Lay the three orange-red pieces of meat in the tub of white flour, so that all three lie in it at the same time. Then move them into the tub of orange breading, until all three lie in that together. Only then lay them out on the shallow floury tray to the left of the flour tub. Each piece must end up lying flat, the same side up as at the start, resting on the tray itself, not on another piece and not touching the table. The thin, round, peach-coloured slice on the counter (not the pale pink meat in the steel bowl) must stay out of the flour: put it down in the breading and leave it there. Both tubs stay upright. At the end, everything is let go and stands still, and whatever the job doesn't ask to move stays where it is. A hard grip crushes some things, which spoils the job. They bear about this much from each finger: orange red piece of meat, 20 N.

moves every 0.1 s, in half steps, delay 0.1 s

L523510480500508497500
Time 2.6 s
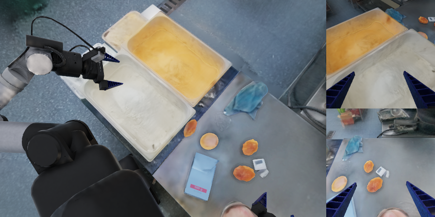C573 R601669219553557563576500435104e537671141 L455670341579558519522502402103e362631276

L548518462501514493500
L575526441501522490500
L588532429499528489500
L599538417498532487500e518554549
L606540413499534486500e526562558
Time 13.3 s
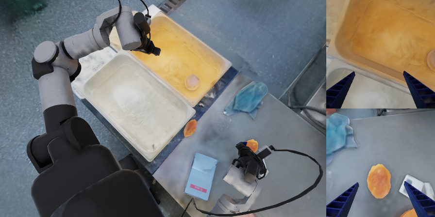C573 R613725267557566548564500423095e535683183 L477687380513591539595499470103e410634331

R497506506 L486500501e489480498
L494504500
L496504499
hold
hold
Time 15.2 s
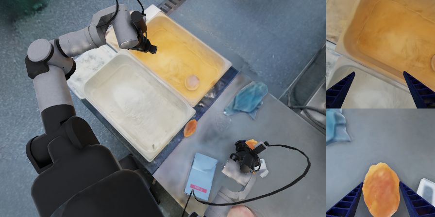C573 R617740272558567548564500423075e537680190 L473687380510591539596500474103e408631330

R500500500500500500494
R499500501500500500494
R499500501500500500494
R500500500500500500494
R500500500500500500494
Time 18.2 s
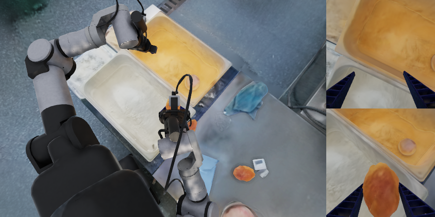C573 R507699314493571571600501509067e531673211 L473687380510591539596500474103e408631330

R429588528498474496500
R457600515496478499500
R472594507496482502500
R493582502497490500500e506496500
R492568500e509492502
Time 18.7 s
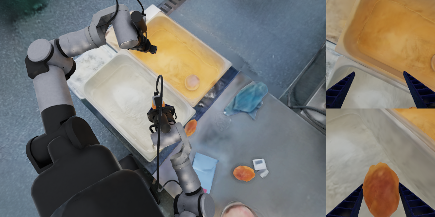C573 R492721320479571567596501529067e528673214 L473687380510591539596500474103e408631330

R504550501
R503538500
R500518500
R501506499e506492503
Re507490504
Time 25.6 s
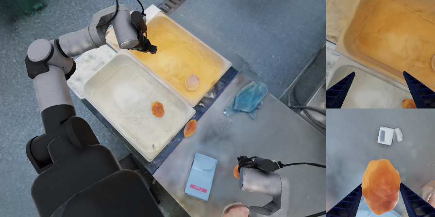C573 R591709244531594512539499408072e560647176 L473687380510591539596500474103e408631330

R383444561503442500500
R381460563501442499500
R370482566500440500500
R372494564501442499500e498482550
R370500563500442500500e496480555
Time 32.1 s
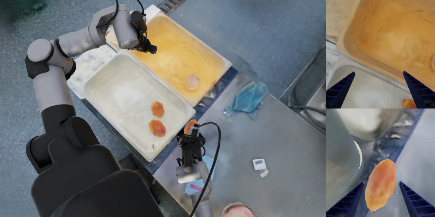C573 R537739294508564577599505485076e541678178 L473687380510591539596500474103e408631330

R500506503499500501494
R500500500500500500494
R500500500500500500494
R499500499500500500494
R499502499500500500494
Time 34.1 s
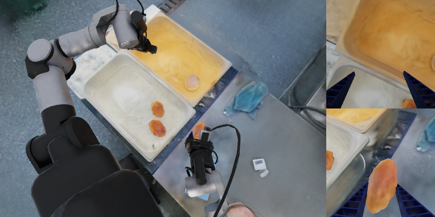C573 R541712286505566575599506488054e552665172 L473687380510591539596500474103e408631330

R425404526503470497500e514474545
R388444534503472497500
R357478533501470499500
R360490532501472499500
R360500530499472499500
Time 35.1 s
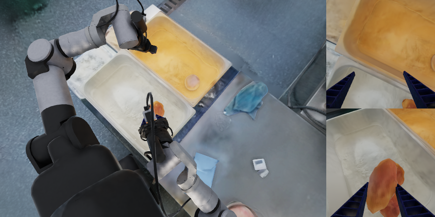C573 R481701301467566567590501543054e543664206 L473687380510591539596500474103e408631330

R452600535497468497500
R468594530499474499500
R481580524499484499500
R488570516499490499500
R493550507500494500500e489500512
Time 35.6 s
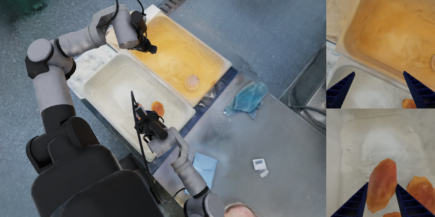C573 R470722309452567557577500564054e535667213 L473687380510591539596500474103e408631330

R499538501e496498507
R501518501
R499506501
R496498502
hold
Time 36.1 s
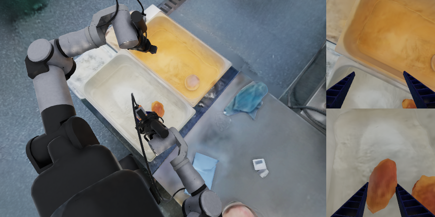C573 R469730310451567556575500566054e534667215 L473687380510591539596500474103e408631330

hold
R497496500500500500522 L505502486500496500495
R499494501500500500522 L510506471500494500495
R504470498500498500512 L515508457500494500494
R508448494 L516510450500492500500
R529424486500510497500 L521512441500492500500e509492502
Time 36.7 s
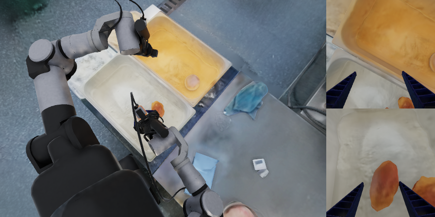C573 R469726309450567555575501567075e536666214 L475688374508591540598500480096e409632331

R544410475497518497500 L524512435500490500500e514490505
R560404463498518496500e558450469 L523512429500490500500
R576410452497522494500e559450459 L526514424500488500500
R591426442495522493500 L529514421500488500500
R595440437497522494500 L531514421501488499500e546510509
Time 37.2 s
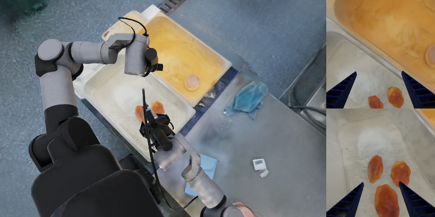C573 R485705299463571559586501552075e548655206 L480692356503591540600500493095e415634332

R603456434496524496500 L529516421501488499500e550506507
R601464430494524497500 L524518422500490503500
R605470428493524496500e530482411 L526524424500488500500
R605472428493524496500e521484408 L526528426500488500500
R607474430494526497500 L522534431499490501500
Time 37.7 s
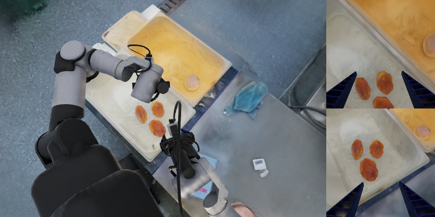C573 R513695281479576561595500532075e559647185 L487697336497591541600499508095e429638334

R608474431494526497500 L522536439500490500500
R608476428493524499500 L517540448501490501500e554506494
R610474429493524499500 L516542455501490501500e548510492
R607476432493526499500 L512542465500492500500
R604476435494526497500e488474430 L510540471500492500500
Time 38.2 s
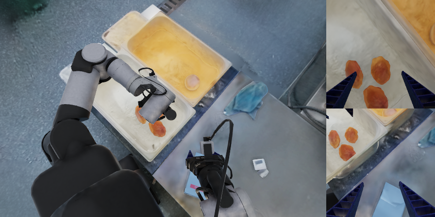C573 R541689262494581559599501510075e561637162 L491708322493591540598500519095e443640332

R593480442496522499500e484480443 L507540477500492500500
R584482446494520500500 L503538481499494501500e522498496
R570484455494516500500 L501532487499494501500e520484499
R559486464496514499500 L504522496
R534494480499508499500 L503512497
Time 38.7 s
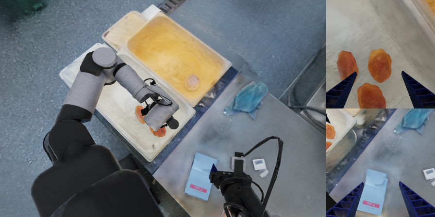C573 R561684248504584555600500493075e558631149 L492717317490591539597500525095e448642331

R512498492 L503504497
hold
hold
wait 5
L499518501500498500495
L499534504500498500495
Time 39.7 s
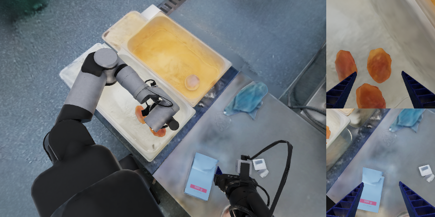C573 R564684246505584554600500491075e557630147 L493719317490591539597500525094e449643330

L495542506499500501494
L496544507500500500494e506496500
L495542506501498501494e508490500
L496532513501500501494
L499522507500500500494
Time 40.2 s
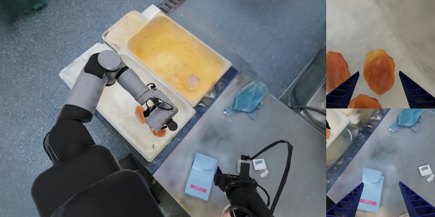C573 R564684246505584554600500491075e557630147 L493729318490591539597500526084e450644330

L496516504501500501494
L499508501500500500494
L499504499499500501494e504492501
L499500501499500501494e504490501
L502498504501500499494
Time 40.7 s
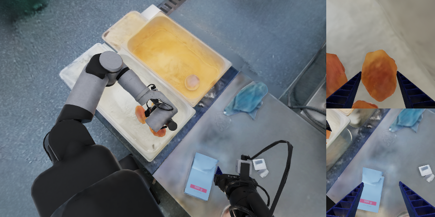C573 R564684246505584554600500491075e557630147 L492732318489592539597500526073e450645330

L500498503501500499494
L500498500500500500494
L499498501500500500494
L499498501500500500494
L500500500500500500494
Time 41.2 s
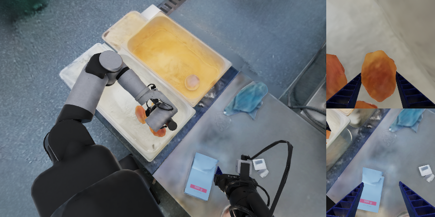C573 R564684246505584554600500491075e557630147 L492732319490591539597500526066e450644330

L501500499500500500507
hold
L501470501
L499440504
L505410515501508499500
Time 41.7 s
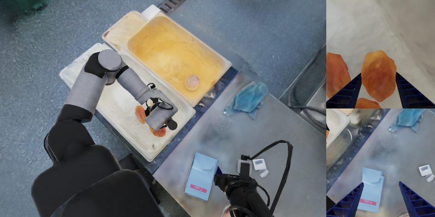C573 R564684246505584554600500491075e557630147 L492728319489592539597501526066e449641330

L502396521501516499500
L502384540503520497500
L497382554501522499500
L494408587503522497500
L492436614503522497500
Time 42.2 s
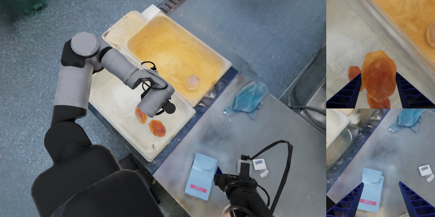C573 R564684246505584554600500491075e557630147 L491703327494591540599501511066e440626333

L484464628501518499500
L483484633501518499500
L480496636500518500500
L479500637500518500500
L476506637500516500500
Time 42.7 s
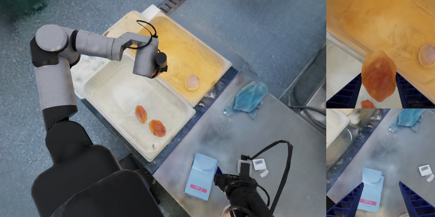C573 R564684246505584554600500491075e557630147 L488694362506591541599500485066e422617332

L476508637501516499500
L476524634503518500500
L477542630501518501500
L480576600500516500500e529564510
L481596577501514499500e529576507
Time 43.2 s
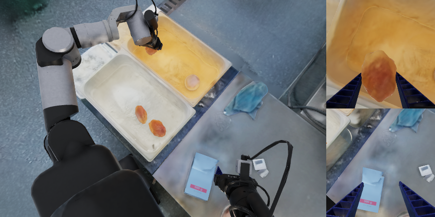C573 R564684246505584554600500491075e557630147 L484700396515591540594500465066e423622333

L485604543497514500500
L490596529500512500500
L494580519500508500500
L492568509
L493548507
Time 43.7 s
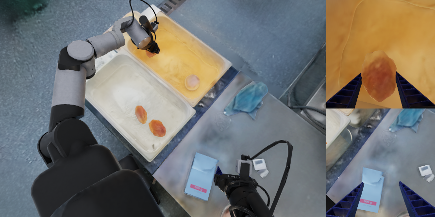C573 R564684246505584554600500491075e557630147 L483723405520591537588500453066e429637334

L494536503
L496518502
L497508500
hold
hold
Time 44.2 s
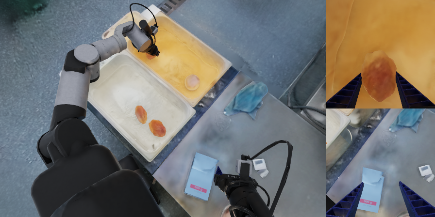C573 R564684246505584554600500491075e557630147 L482730406519591537589500454066e432642333

hold
hold
L500500500500500500516
L499496499500500500516
L499470499500500500509
L497448497
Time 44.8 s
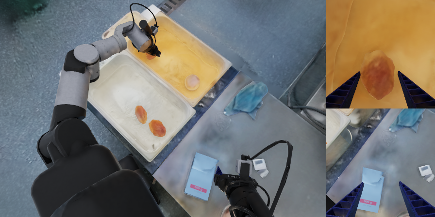C573 R564684246505584554600500491075e557630147 L482729406519591537589500454080e431640333

L499416489503490500500
L502398477504482498500
L502396448504478498500
L498402422503474500500
L496432394503476500500
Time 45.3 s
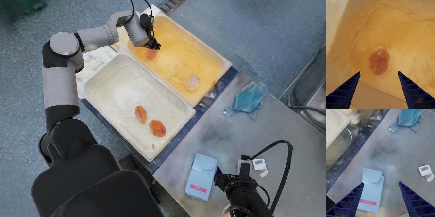C573 R564684246505584554600500491075e557630147 L480706398513590542596500471081e421626333

L494458379504474498500
L490482365504476501500
L489490366504476501500e487496496
L489496366503474500500e501512501
L489500366503474500500
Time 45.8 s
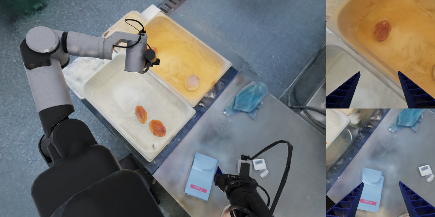C573 R564684246505584554600500491075e557630147 L476698367501588548600500500081e415619331

L489504366504476501500
L492504369504474501500
L491520373504474501500
L490532377504476501500
L490544391503478503500
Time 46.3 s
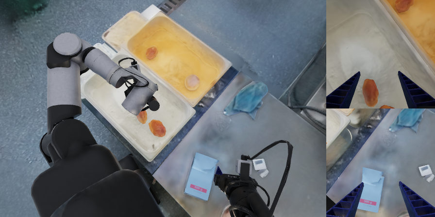C573 R564684246505584554600500491075e557630147 L473702332486586548596499529081e428629334

L491548408503480503500
L491550430503482503500
L492550444503484503500
L494542459504486501500
L497536470503490503500e544512484
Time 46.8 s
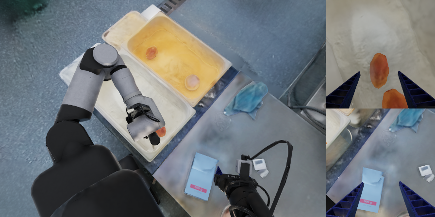C573 R564684246505584554600500491075e557630147 L470715311476585546588500547081e450637331

L499518486e526498492
hold
hold
hold
L502514507501500499495
L504532514501500499495
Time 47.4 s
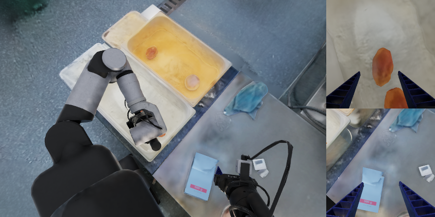C573 R564684246505584554600500491075e557630147 L470719308474585546587500549080e455638329

L499542513499500501494
L498544514499500501494e507494498
L496540513500498500494e513486498
L499532516503500500494
L499524507500500500494
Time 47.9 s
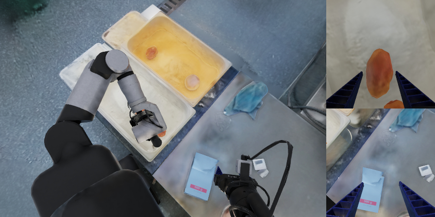C573 R564684246505584554600500491075e557630147 L470729311474585546587500550069e455639329

L497518503500500500494
L497508503500500500494e510490498
L497504500500500500494e508488500
L503498503501500499494
L500500500500500500494
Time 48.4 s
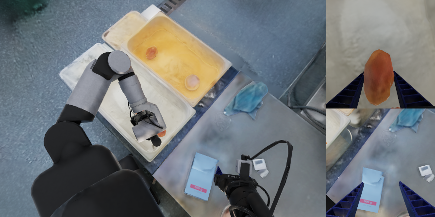C573 R564684246505584554600500491075e557630147 L470732312474585546587499550059e456639329

L500500500500500500494
L500500500500500500494
L500500500500500500494
L500500500500500500495
L500500500500500500495
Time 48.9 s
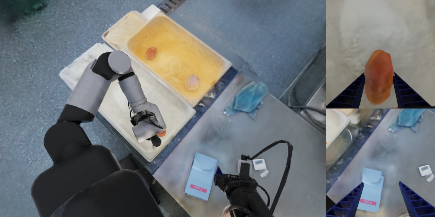C573 R564684246505584554600500491075e557630147 L470732312474585546587499550055e456638329

L502472504500500500507
L503444508
L515418525501510499500
L519404536500518497500
L527394554500520497500e447408511
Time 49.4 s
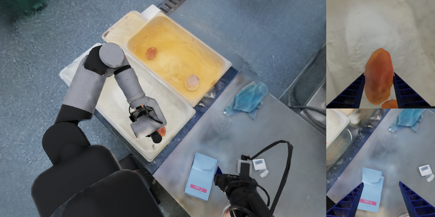C573 R564684246505584554600500491075e557630147 L471720315475585547589501545054e452630330

L530390565500522497500e435410506
L540408587501522496500
L545428603500524497500
L547452615500522497500
L550468621501520496500
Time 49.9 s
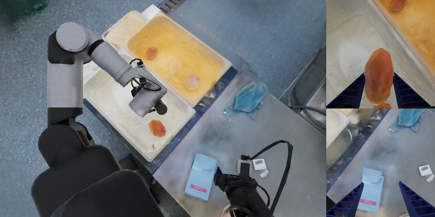C573 R564684246505584554600500491075e557630147 L480697337487585550597501523054e436613332

L547484624500518497500
L546494625500518497500
L540508625500520500500
L539518627500520500500e510534507
L538538618499520499500e522548509
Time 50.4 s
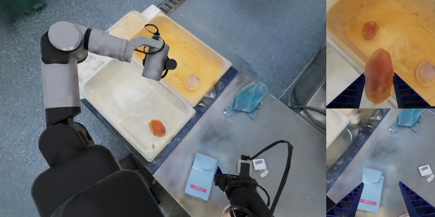C573 R564684246505584554600500491075e557630147 L493695369500586551600501500054e432614332

L538554613499518499500
L530576595500518500500
L522590577500518500500
L508594556499516501500
L507584546500514500500
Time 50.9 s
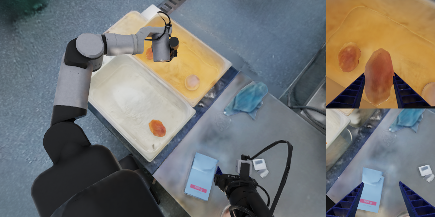C573 R564684246505584554600500491075e557630147 L503713393511586549598500478054e441627333

L503570532500506500500
L500562521500500500500
L499546513e515544492
L495534506e508534494
L497516503
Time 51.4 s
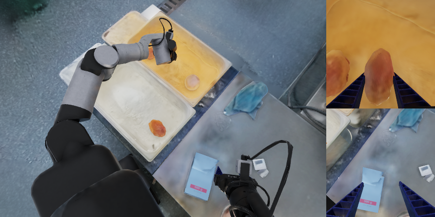C573 R564684246505584554600500491075e557630147 L505728399514586549596500473054e447639331

L499504501
hold
hold
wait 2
L499496501500500500540
L500494500500500500540
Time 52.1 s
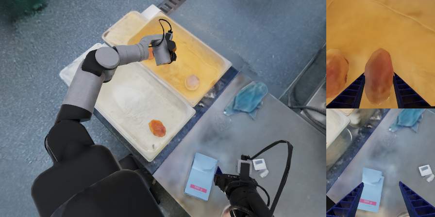C573 R564684246505584554600500491075e557630147 L504730399513586549596500473061e447640331

L500470494500500500533
L501446490500500500514
L501418472497490500505
L500406449494480500500
L503400425494478500500
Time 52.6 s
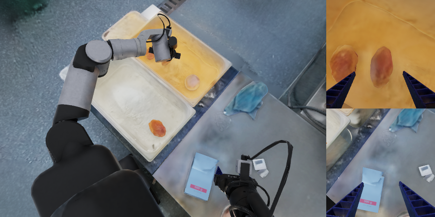C573 R564684246505584554600500491075e557630147 L503717395510587548598500481101e443632333

L498406407493476502500
L497428387492476500500e483470501
L495450374493476499500e489486501
L490476365492476500500
L489488363492474500500
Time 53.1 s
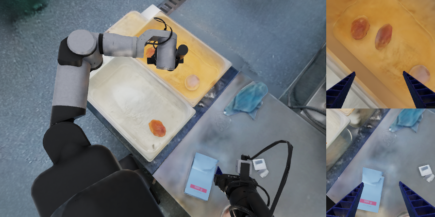C573 R564684246505584554600500491075e557630147 L501699367497590543600499508101e439623333

L492492363494476500500
L490496362493476499500
L489502363493476499500
L490506365493476499500
L490518365493476499500
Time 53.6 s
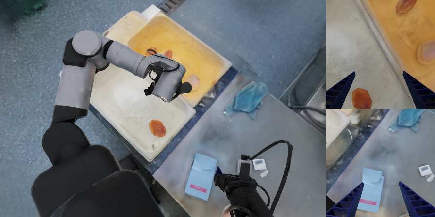C573 R564684246505584554600500491075e557630147 L497699331488593534594499535101e445623332

L488528370493476499500
L489544384493478499500
L486554399494480497500e549516482
L487558419496482499500e542512484
L490554437497486500500
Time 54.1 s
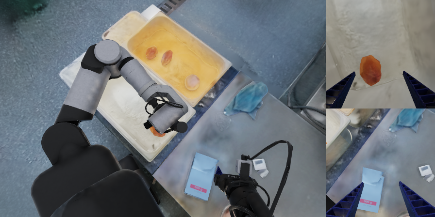C573 R564684246505584554600500491075e557630147 L495709301484596525582500557101e458629329

L493546454496488499500
L491540462497490500500
L495522482
L495508493e506494497
Le503490500
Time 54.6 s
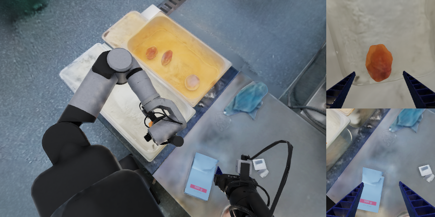C573 R564684246505584554600500491075e557630147 L493718291482596521577500564101e463634326

hold
hold
hold
L499516504500500500495
L497534506500500500495
L492544503499500501494
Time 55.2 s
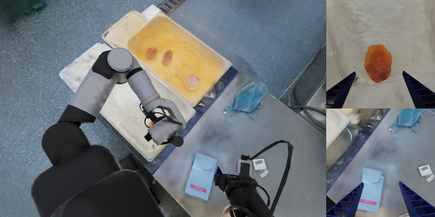C573 R564684246505584554600500491075e557630147 L494720292483596521577499564098e463634326

L493546502499502501494
L493542502499500501494
L494536500499500501494
L496526499500500500494
L496520499500500500494
